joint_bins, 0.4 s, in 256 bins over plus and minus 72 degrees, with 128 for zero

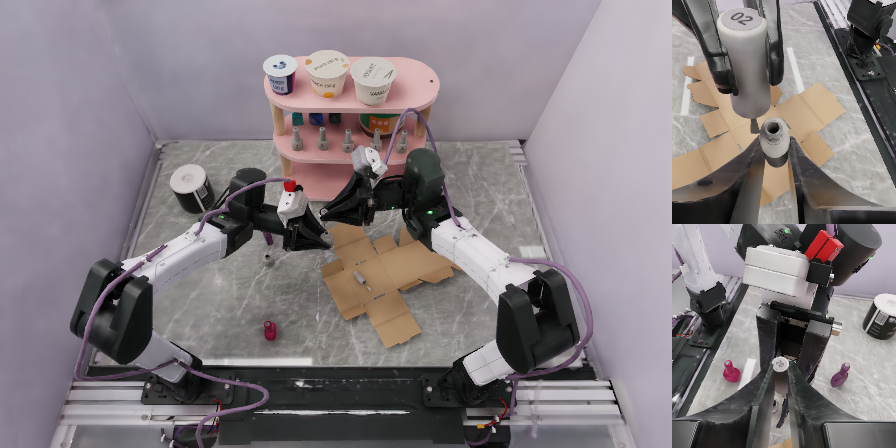R joints 26 85 62 25 -72 0, 263 3 315, -16 99 1, 99 15 5, 13. L joints -28 87 57 5 69 23, 256 4 222, -15 -98 -14, -99 15 1, 19. Camera -187 -25 966, 54 1 -84, 1 -100 0

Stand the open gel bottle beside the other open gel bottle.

128 128 129 126 129 127 0 128 128 128 127 128 129 0
